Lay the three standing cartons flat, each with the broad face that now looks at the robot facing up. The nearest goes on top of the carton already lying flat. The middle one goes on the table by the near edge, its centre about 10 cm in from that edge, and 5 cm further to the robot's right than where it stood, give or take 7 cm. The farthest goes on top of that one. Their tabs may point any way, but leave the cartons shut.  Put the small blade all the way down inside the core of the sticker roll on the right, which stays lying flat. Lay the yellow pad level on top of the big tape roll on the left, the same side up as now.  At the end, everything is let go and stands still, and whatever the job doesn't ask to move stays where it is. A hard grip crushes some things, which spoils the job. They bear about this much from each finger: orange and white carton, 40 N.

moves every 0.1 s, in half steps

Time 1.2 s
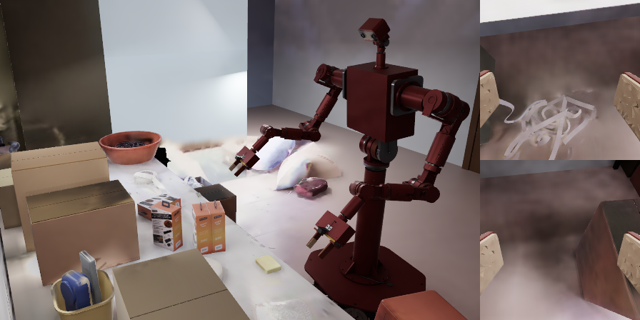C520 R491714786431568474464498593074e606676835 L567714592433569471463504593074e684675634 E500541

R506502485500496500500e501500498 B500500503
R530506445498484499500e506502496 L496498505
R557508396498466499500e510504491 L496498505
R587508352496452499500e513504488
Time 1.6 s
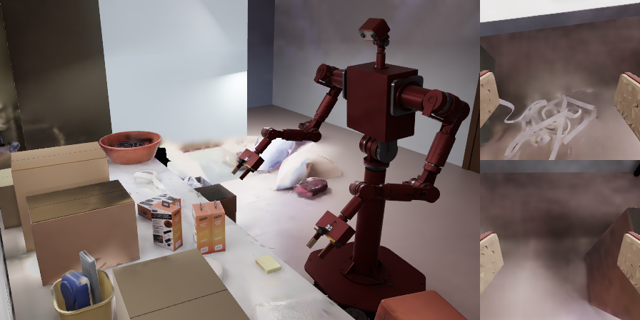C520 R499714771437567462447499585074e607676834 L567714592434569471463504593074e684675634 E500541

R618506323492444499500e517506485
R649500310488436502500e519506484
R676494307488430504500e519506484
R697486318486428503500e517506483
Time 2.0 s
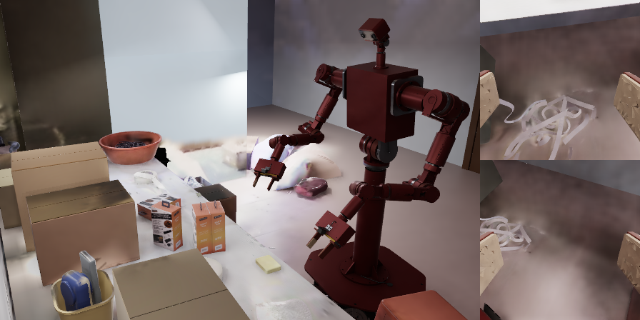C520 R526714736457563435417501555074e609677831 L567714592434569471463504593074e684675634 E500541

R711478337483430504500e519506484
R712470363479436504500e519506484
R701468390480442503500e518504488
R681468417482450502500e513504488
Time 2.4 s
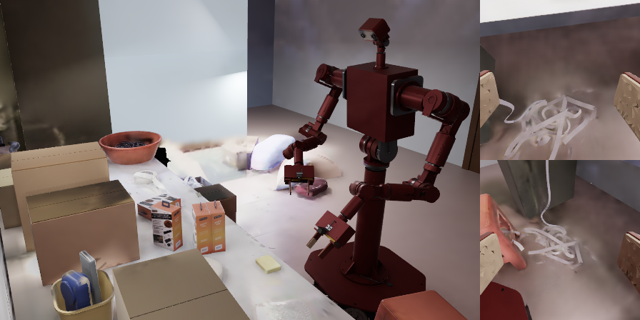C520 R569708706493551414400501509074e613678828 L567714592434569471463504593074e684675634 E500541

R655472441484460502500e513502490
R616478462487470501500e511502494
R570486481492482499500e506502496
R528494494497494497500e504500500
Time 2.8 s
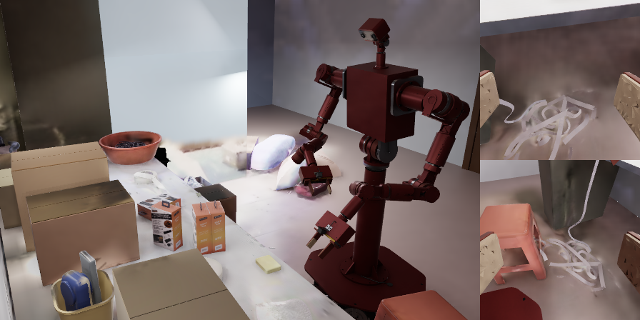C520 R593703696512543410401499486074e614679827 L567714592434569471463504593074e684675634 E500541

R509500499
R506502500
R506500500
R506500500
R504500500
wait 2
L504502501499502497500e502500501
L511502504498504495500e504500501
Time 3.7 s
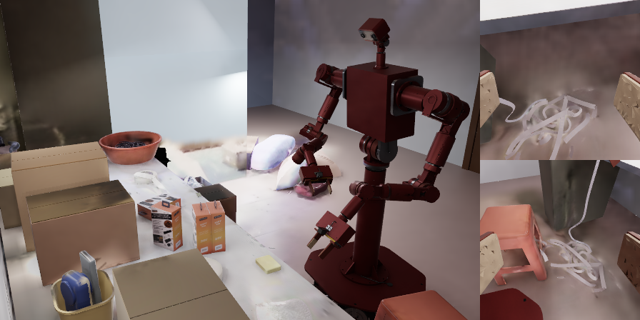C520 R593703696512542410401500486074e614679826 L567715592434569471464505593074e684675634 E500541

L522502509496508490500e506502500
L533504515492514482500e509502499
L543504521490520477500e511502500
L554504528489524474500e514502501
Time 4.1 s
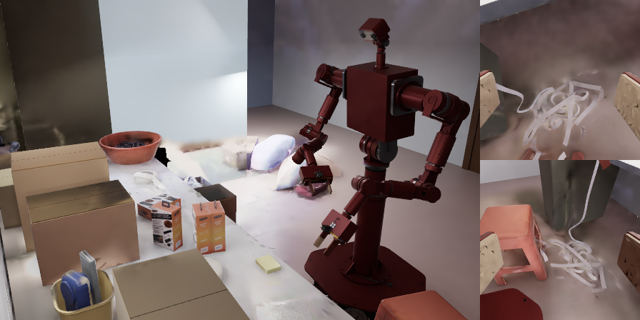C520 R593703696512542410401500486074e614679826 L575715596441577474477515596074e685675634 E500541

L564504534490528472500e519502501
L572502540489534468500e519502501
L580498543490540466500e517502500
L587496547492544467500e520502499
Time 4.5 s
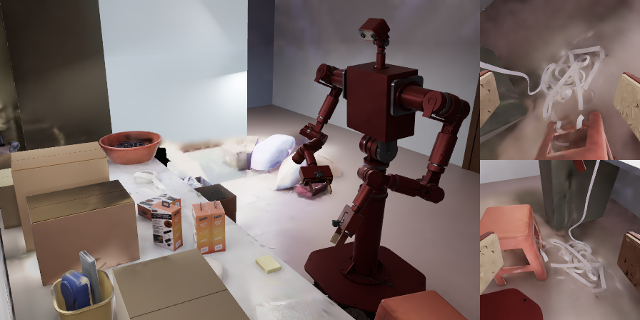C520 R593703696512542410401500486074e614679826 L589715604453586481505524597074e689675635 E500541

L594494550493548465500e522502500
L600490553492550465500e520500499
L602486551494552467500e522500500
L604484548495554468500e521500502
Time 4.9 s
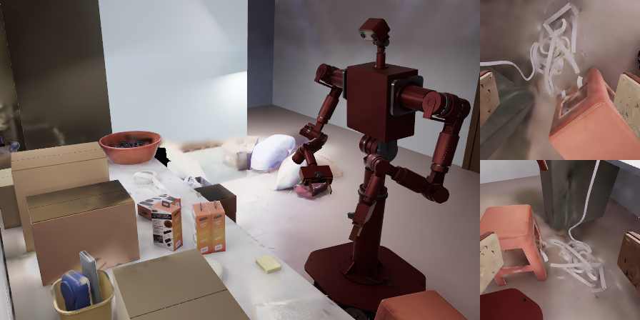C520 R593703696512542410401500486074e614679826 L612712616473596491552522583074e694676635 E500541

L603480545499554470500e519500501
L599478539500552472500e517500500
L594478533499550476500e519500501
L586480528500546478500e516500502
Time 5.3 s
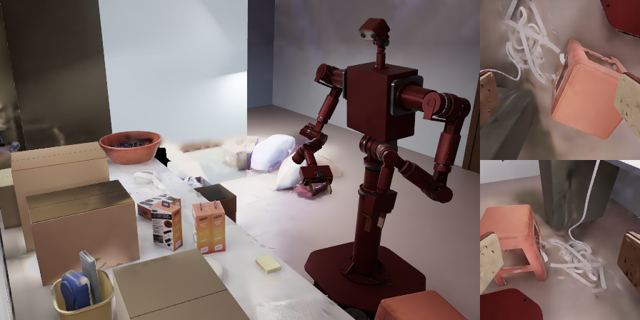C520 R593703696512542410401500486074e614679826 L632707624490600498583509556074e697676635 E500541

L575482521503538482500e513500501
L559484515501530486500e511500500
L543488511500524489500e506500500
L525492508500514494500e504500500
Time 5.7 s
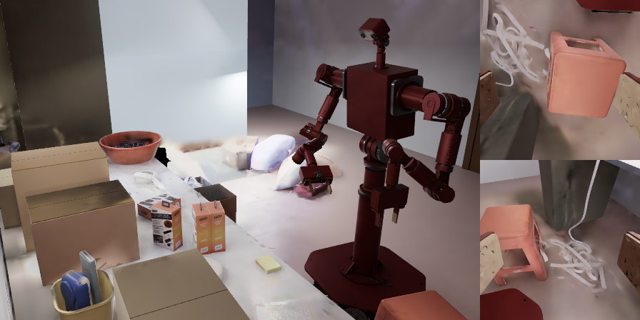C520 R593703696512542410401500486074e614679826 L643704627499600500592501538074e699676635 E500541

L510496502e503500499
hold
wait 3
B505500500
B510500501
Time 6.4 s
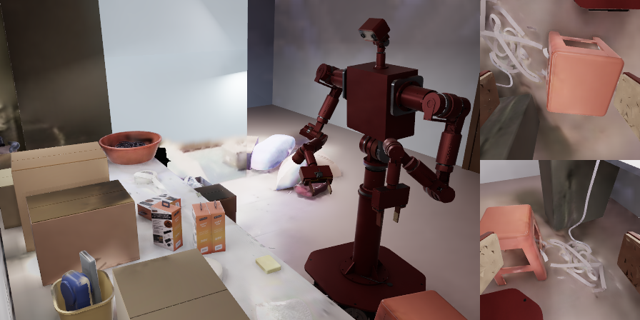C520 R593703696512542410401500486074e614679826 L644704627500600500593500536074e699676635 E500541

B514499501
B518499501
B519499501
B520498502
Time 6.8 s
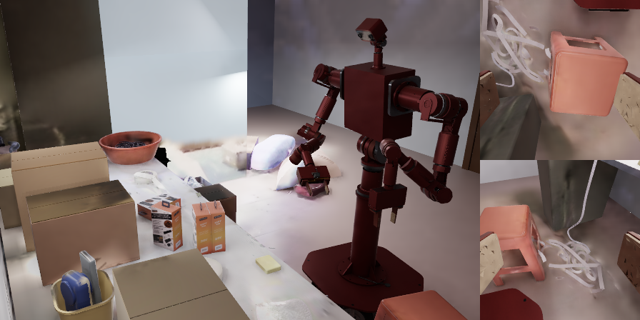C520 R589703694513542410401500486074e610679825 L640704626500600500593500536074e695676633 E500541

B520498502
B520498502
B520498501
B519498501
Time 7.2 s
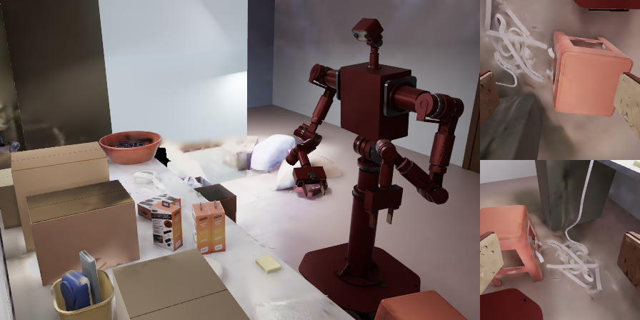C520 R585703693513542410401500486074e606679823 L637704624500600500593500537074e691676632 E500541

B519498501
B519498502
B520498502
B520498501
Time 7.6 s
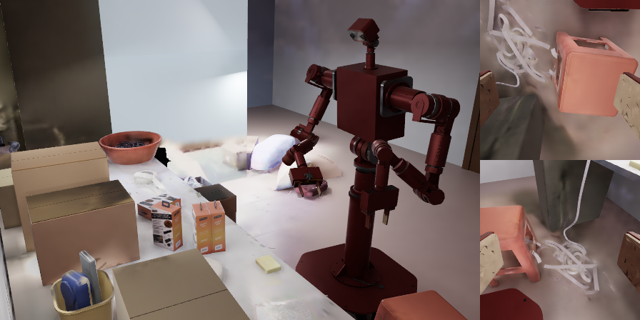C520 R580703691513542410401500485074e600679821 L632704622500600500593500537074e686676630 E500541

B520498501
B520498501
B520498502
B519498502
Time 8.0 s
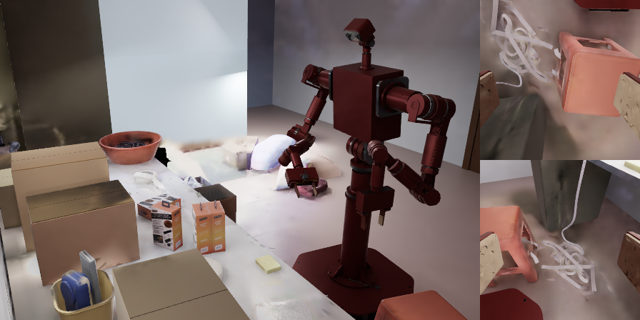C520 R575703689513542410401500485074e595679819 L627704621500600500593500537074e682676629 E500541

B519498502
B519498501
B520498501
B520498501
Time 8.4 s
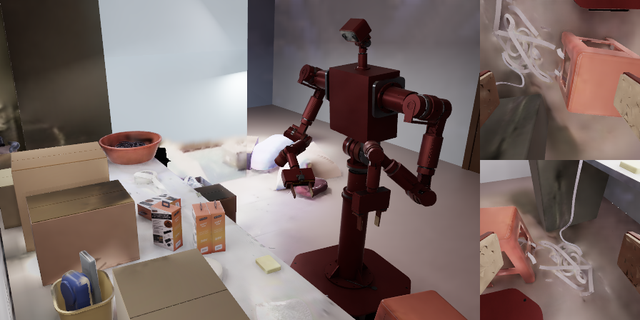C520 R571703687513542410401500485074e590679818 L623704619500600500593500537074e677676627 E500541

B520497502
B520497502
B520497502
B520498501
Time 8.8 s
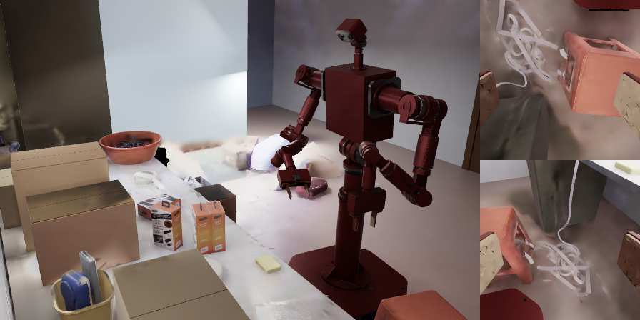C520 R566703686514542410401500485074e585679816 L618704617500600500593500538074e673676626 E500541

B519498501
B519498501
B519498502
B519498502
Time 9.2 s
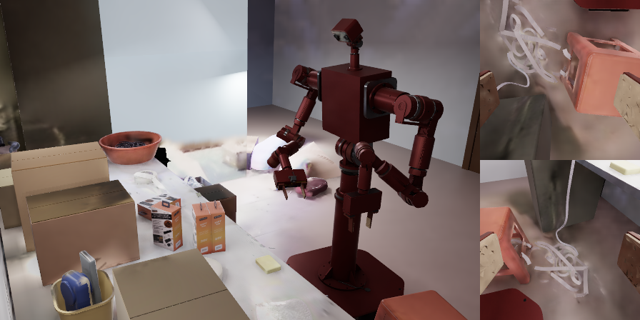C520 R561703684514542410401500485074e580679814 L614704616500600500593500538074e668676624 E500541

B520498501
B520498501
B520498501
B520498502
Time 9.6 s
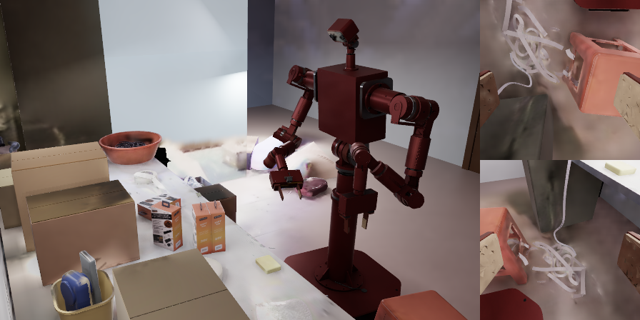C520 R556703682514542410401500484074e575679813 L609704614500600500593500538074e664676623 E500541

B520498502
B519498502
B519498501
B519498501
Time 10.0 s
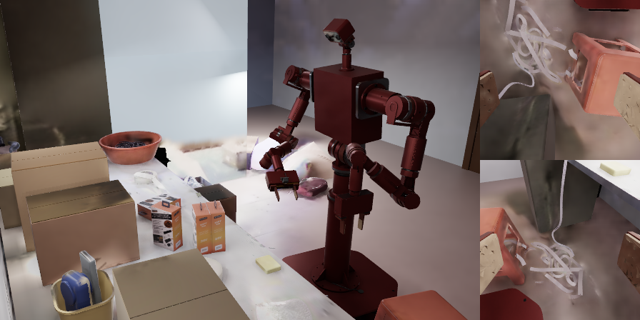C520 R552703680514542410401500484074e570679811 L605704612500600500592500538074e659676621 E500541

B520498501
B520498501
B520498502
B520498502
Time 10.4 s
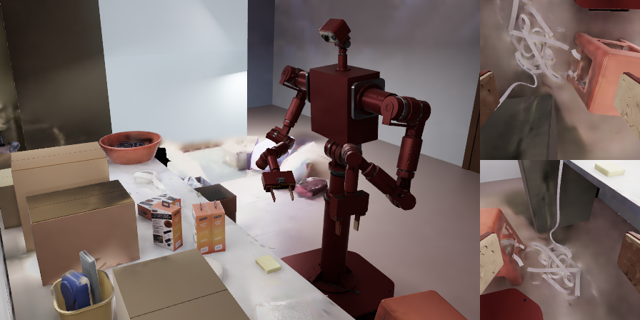C520 R547703678515542411401500484074e565679809 L600704610500600500592500538074e655676619 E500541

B520498502
B519498502
B519498501
B519498501
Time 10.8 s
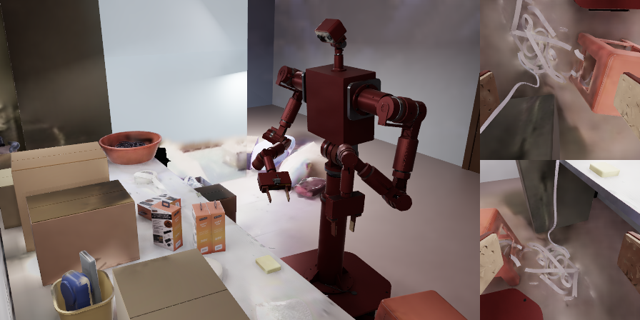C520 R543703676515542411401500484074e560679807 L596704609500600500592500539074e650676618 E500541

B520498501
B520497501
B520497502
B520498502
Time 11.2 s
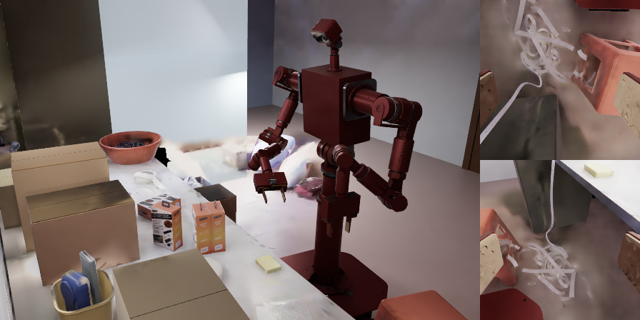C520 R539703675515542411401500483074e556679806 L592704607500600500592500539074e646676616 E500541

B519498502
B519498501
B519498501
B520498501
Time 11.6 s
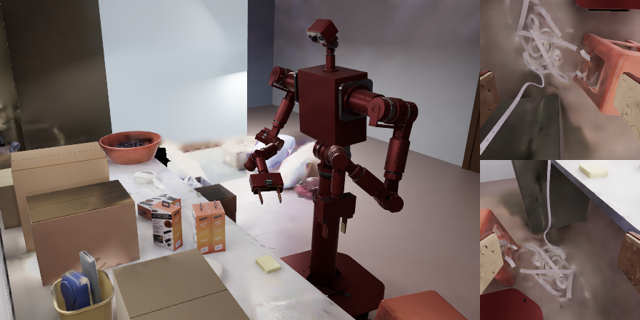C520 R533703673515542411401500483074e550679804 L587704605500600500592500539074e641676615 E500541

B520498501
B520498502
B520498502
B519498502
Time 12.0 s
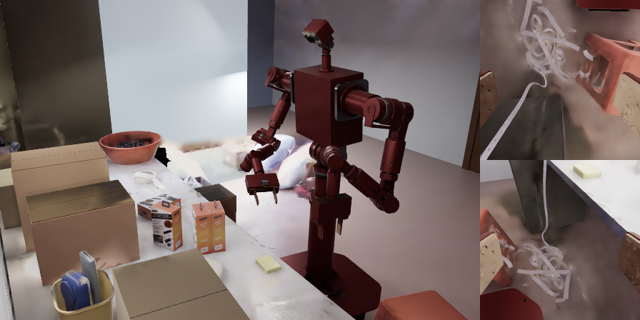C520 R529703671515542411401500483074e545679802 L582704604500600500592500539074e637676613 E500541

B519498501
B519498501
B520498501
B520498502
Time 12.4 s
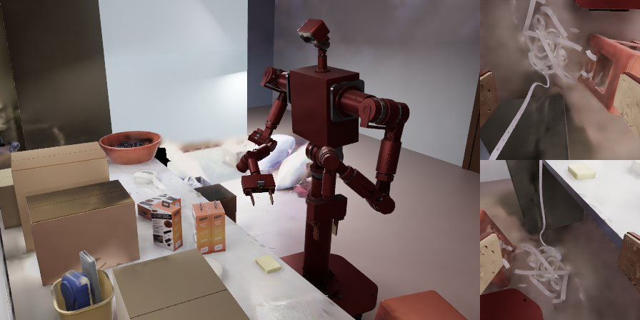C520 R524703669516542411402500483074e541679800 L578704602500600500592500539074e632676611 E500541

B520498502
B520498502
B520497501
B519497501
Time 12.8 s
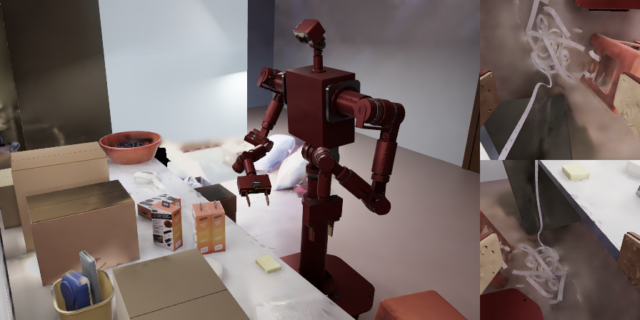C520 R519703667516542411402500482074e536679798 L573704600500600500592500540074e628676610 E500541

B519497502
B519498502
B519498502
B520498501
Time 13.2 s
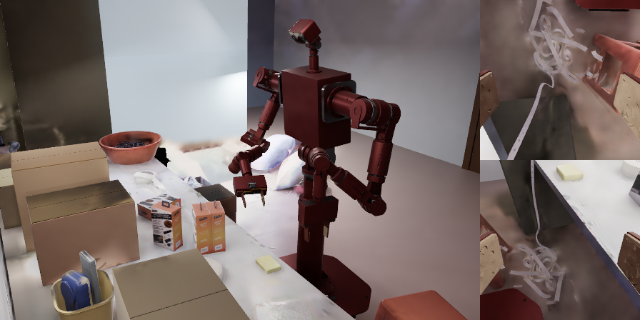C520 R515703665516542411402500482074e531679796 L569704598500600500592500540074e623676608 E500541

B520498501
B520498501
B520498501
B520498502
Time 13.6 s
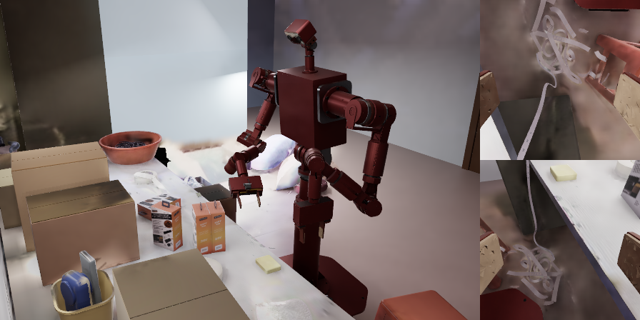C520 R511703664516542411402500482074e526679795 L565704597500600500592500540074e619676607 E500541

B520498502
B519498502
B519498501
B519498501
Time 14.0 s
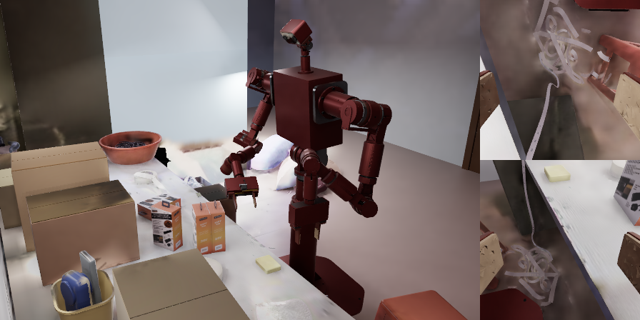C520 R506703661516542411402500482074e521679792 L560704595500600500592500540074e614676605 E500541

B520498501
B520498502
B520498502
B520498502
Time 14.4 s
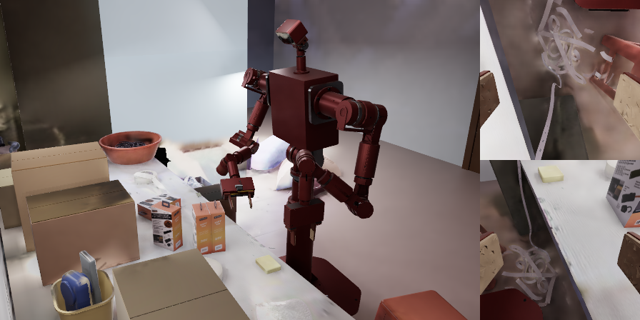C520 R501703659517542411402500481074e516679790 L556704593500600500591500541074e610676603 E500541

B519498501
B519497501
B519497501
B520497501
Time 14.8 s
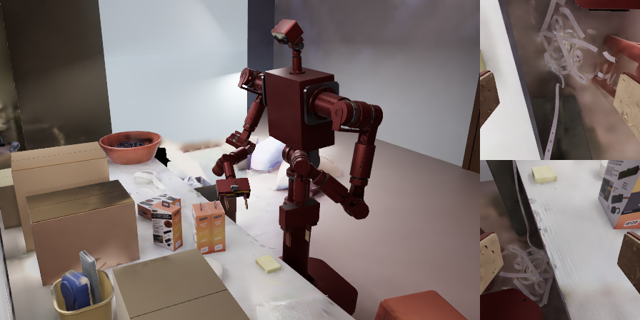C520 R497703658517542411402500481074e511679789 L551704591500600500591500541074e606676601 E500541

B520498502
B520498502
B520498502
B519498501
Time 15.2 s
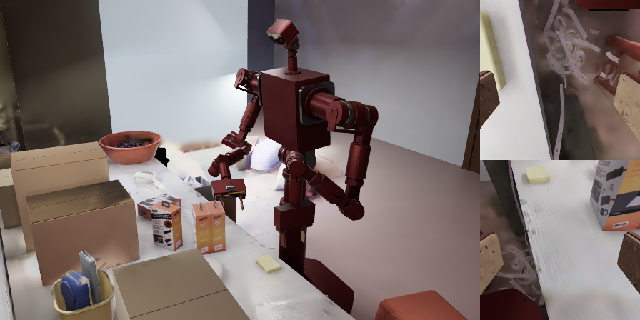C520 R492703656517542411402500481074e506679787 L547704589500600500591500541074e601676600 E500541

B519498501
B519498502
B520498502
B520498502
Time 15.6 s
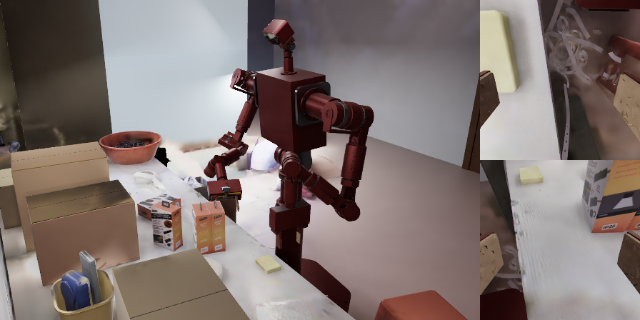C520 R487703654517542411402500481074e501679785 L542704587500600500591500541074e597676598 E500541

B520498501
B520498501
B520498501
B519498502
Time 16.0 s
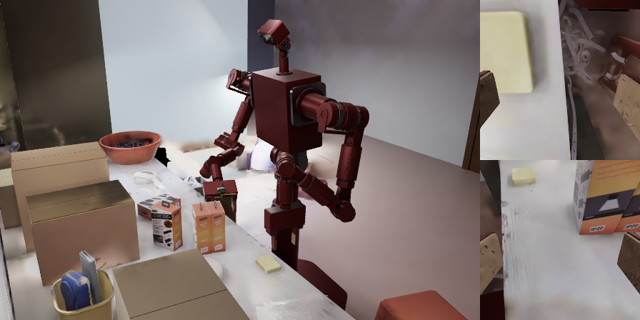C520 R483703652517542411402500481074e496679783 L538704585500600500591500541074e592676596 E500541

B519498502
B519498501
B520498501
B520498501
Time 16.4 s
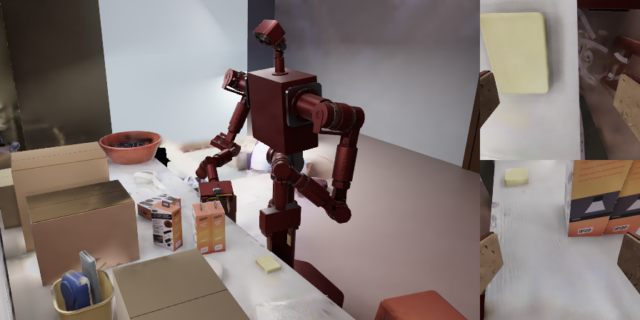C520 R478703650518542411402500480074e492679781 L533704584500600500591500542074e588676594 E500541

B520498502
B520498502
B519497502
B519497501
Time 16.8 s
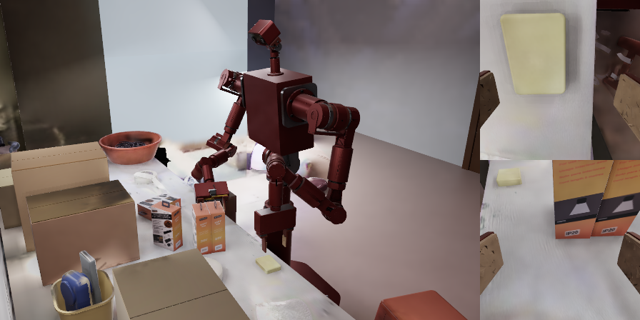C520 R474703648518542411402500480074e487679779 L530704582500600500591500542074e584676593 E500541

B519497501
B520498501
B515498501
B510499501
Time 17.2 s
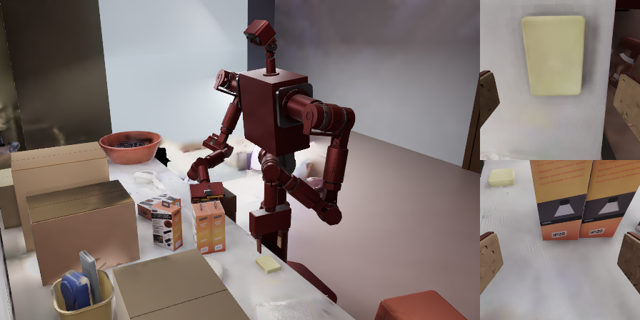C520 R470703646518542411402500480074e482679777 L525704580500600500591500542074e579676591 E500541

B505499501
hold
hold
E500594
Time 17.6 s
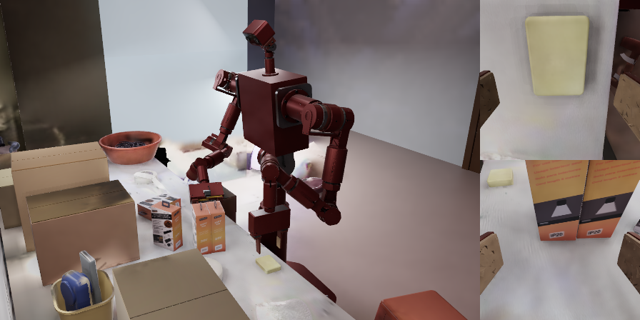C520 R469703646518542411402500480074e482679777 L524704580500600500591500542074e579676591 E500544

E500594
E500552
E500511
hold
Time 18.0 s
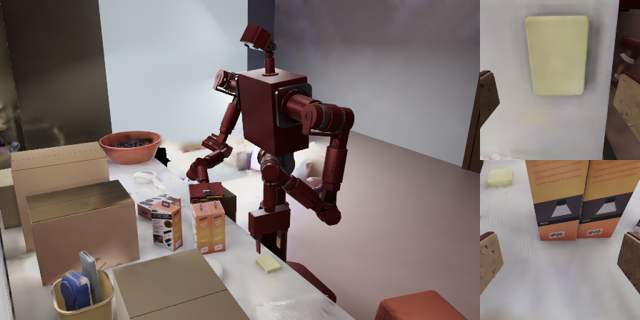C520 R469703646518542411402500480074e482679777 L524704580500600500591500542074e579676591 E500560

hold
R502506490
R506510478
R505506485
R505506485
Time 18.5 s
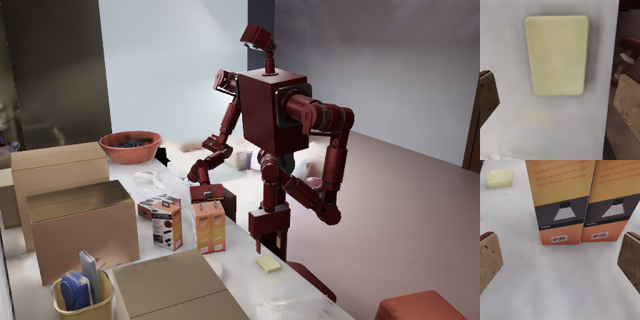C520 R470704643519542411402501480074e482678774 L524704580500600500591500542074e579676591 E500560

R506510478499498502500
R508510475
R505508480
R505508480
